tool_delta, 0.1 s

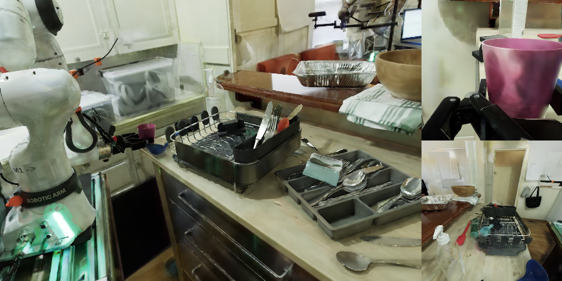R -314 448 1038, 83 10 56, 56 0 -83, 65. Camera 484, -4 43 90, 99 10 0

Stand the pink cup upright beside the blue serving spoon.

R500500500500500500519
